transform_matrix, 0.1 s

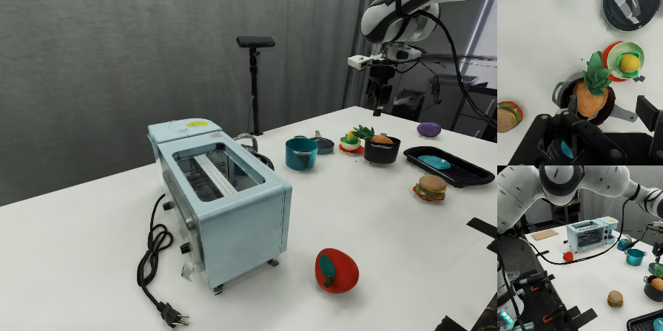R 705 -276 184, 0 1 -100, 75 -66 -1, 74. Camera 272 546 458, 71 -49 -50, -57 -82 -2
matrix: 0.657 0.754 -0.002 0.705 0.754 -0.657 0.006 -0.276 0.004 -0.005 -1.000 0.184; gripper: 0.074

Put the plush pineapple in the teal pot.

matrix: 0.549 0.835 0.017 0.708 0.836 -0.549 -0.004 -0.270 0.006 0.016 -1.000 0.137
